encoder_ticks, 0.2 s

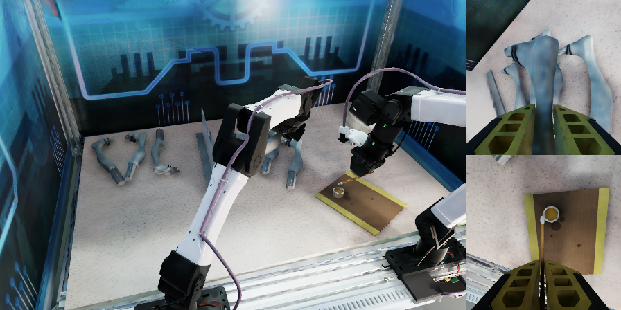R joints 22 70 54 -62 -3 -1, 212 -210 130, 18 13 -98, 41 -91 -5, 3. L joints -48 137 127 -49 -28 2, 449 -72 133, 65 -2 -76, -51 -75 -42, 17. Camera -428 303 751, 77 -20 -60, -24 -97 1
2300,2841,2661,1348,2015,2042,3,1504,3611,3497,1490,1731,2067,17

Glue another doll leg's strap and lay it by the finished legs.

2303,2849,2657,1361,2047,2055,0,1488,3708,3592,1415,1684,1800,0
